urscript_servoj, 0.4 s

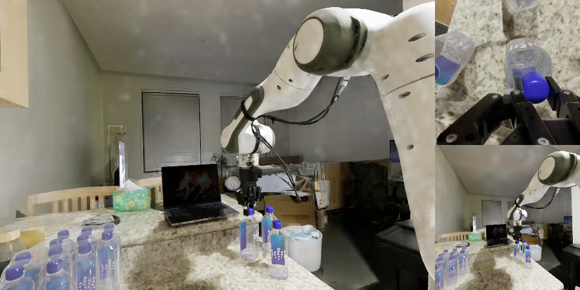R joints -4 12 -21 -114 7 124 -28, 538 -234 189, -1 3 -100, 0 100 3, 31. Camera 41 409 439, 71 -70 1, -70 -71 -3
servoj([-0.0708, 0.2125, -0.3668, -1.9888, 0.1291, 2.1702, -0.4875])
rq_move(166)

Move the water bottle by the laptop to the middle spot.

servoj([-0.0859, 0.1726, -0.3860, -2.0523, 0.0933, 2.2184, -0.5230])
rq_move(255)
